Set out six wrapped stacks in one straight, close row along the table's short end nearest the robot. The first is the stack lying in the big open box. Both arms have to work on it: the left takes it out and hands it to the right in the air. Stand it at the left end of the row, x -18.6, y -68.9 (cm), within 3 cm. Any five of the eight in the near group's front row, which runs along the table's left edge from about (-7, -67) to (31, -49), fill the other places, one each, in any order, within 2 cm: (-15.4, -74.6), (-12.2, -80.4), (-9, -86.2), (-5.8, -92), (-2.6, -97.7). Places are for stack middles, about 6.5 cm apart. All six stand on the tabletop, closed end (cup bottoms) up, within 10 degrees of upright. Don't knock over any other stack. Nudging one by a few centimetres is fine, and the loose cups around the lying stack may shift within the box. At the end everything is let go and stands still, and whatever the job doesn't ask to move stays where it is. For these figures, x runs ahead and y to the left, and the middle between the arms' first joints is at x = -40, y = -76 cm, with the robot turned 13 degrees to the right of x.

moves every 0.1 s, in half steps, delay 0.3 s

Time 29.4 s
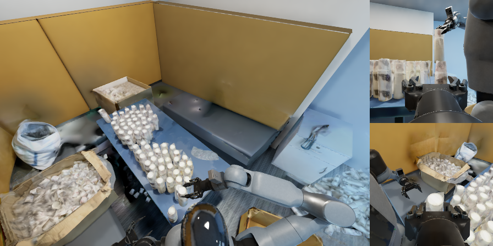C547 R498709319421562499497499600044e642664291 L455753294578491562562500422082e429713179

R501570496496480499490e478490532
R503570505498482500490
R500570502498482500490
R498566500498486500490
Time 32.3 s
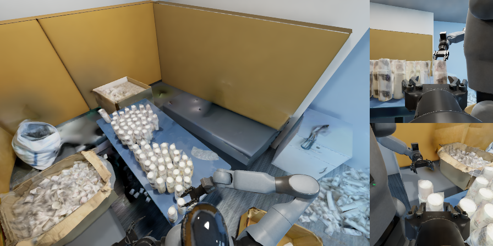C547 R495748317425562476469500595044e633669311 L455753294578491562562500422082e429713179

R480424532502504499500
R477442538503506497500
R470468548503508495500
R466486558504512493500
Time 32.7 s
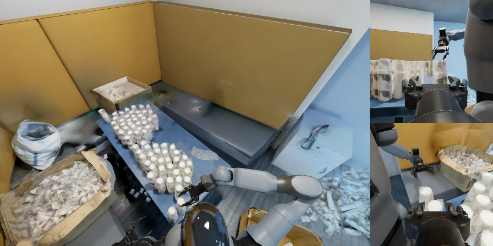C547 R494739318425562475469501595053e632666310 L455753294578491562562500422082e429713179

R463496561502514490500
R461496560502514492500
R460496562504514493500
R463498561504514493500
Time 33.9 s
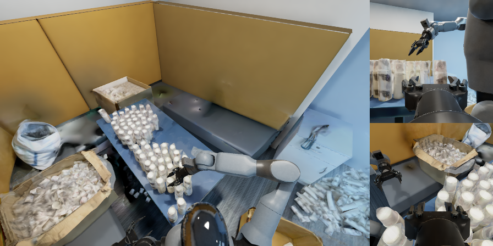C547 R476735344431572492489501599053e609653322 L455753294578491562562500422082e429713179

R492496515500504498500
R492496515e479476493
R493496513e477474492
R494496515502502499500
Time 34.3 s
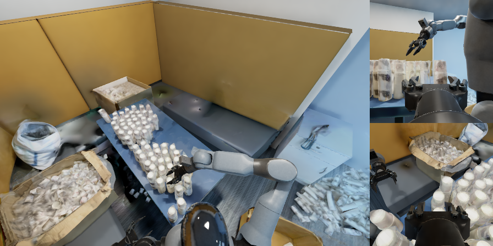C547 R474735347433574494492501600053e605650322 L455753294578491562562500422082e429713179

R495496513
R496496509
R498496508
R499498504e493488494
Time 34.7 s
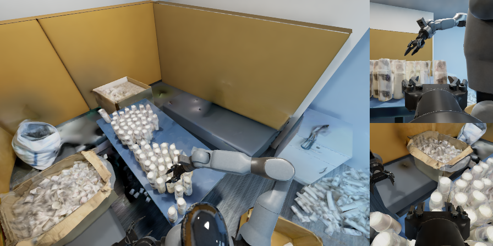C547 R472735349433574495493501600053e602647322 L455753294578491562562500422082e429713179

Re493488494
R500496502
R500496502
R500496502
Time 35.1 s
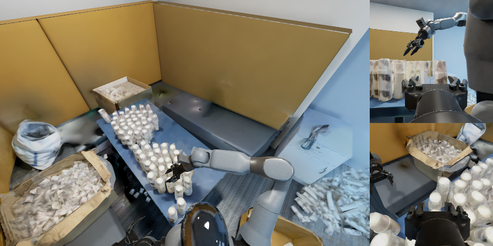C547 R472735350433574495494500600053e601647321 L455753294578491562562500422082e429713179

hold
hold
hold
hold
R487522501500502500500
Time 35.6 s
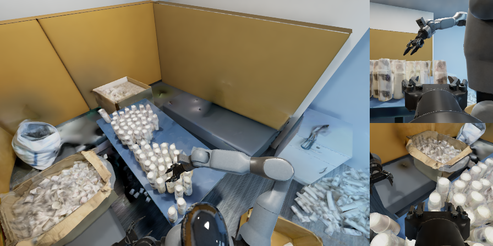C547 R472735350433574496494500600053e600646321 L455753294578491562562500422082e429713179

R475544502
R468560496
R467556498500502500500
R466548498
R466544494
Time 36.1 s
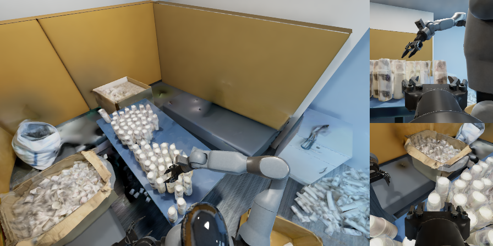C547 R469740350433574497495500600053e597648324 L455753294578491562562500422082e429713179

R472534495
R480524497e490534524
R490512500498500500469e502528517
R496504499498500500469
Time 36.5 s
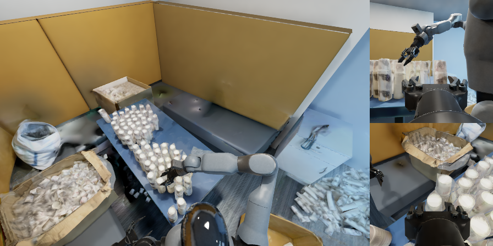C547 R462749350433574498496499600053e590652329 L455753294578491562562500422082e429713179

R500500502500500500478
R498500500500500500480
R498500500500500500480
R499500498500500500479
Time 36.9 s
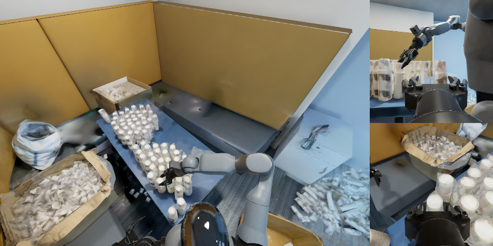C547 R460751350433575497496500600044e589655332 L455753294578491562562500422082e429713179

R499470496
R498438493
R495410497
R497404497
R498440501
R497478503
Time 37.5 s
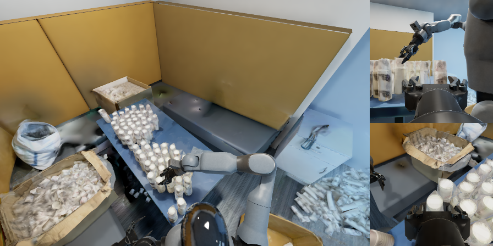C547 R460743349434575496496501600044e590652330 L455753294578491562562500422082e429713179

hold
hold
R500460500
R500418498
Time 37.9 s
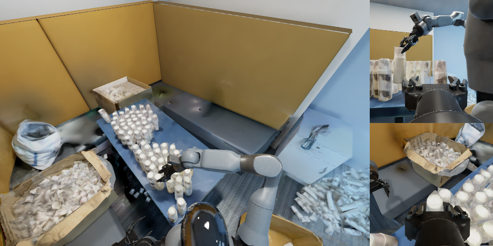C547 R459733349433574497496500600044e592647326 L455753294578491562562500422082e429713179

R497380503
R501376504e498436440
R517392498e506436432
R534412494
R553448486502498500490
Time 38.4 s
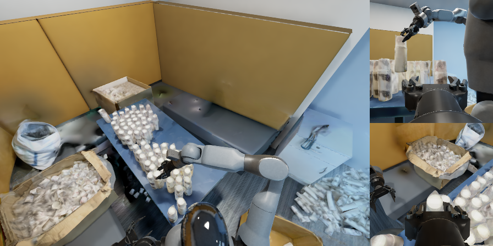C547 R460717347434575496495502600044e593642320 L455753294578491562562500422082e429713179

R560470482e539474441
R568492475500496500490e538472437
R570498474502496499490
R570502476500496498490
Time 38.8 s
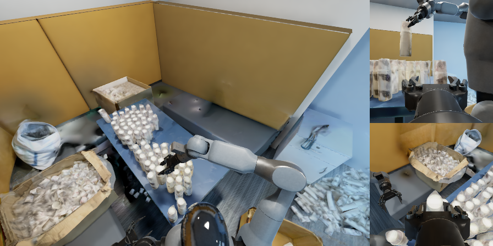C547 R466702346433574497495500600044e597634310 L455753294578491562562500422082e429713179

R567502471
R568502473500496500490e542494444
R569502471e537492439
R570502476502496499490
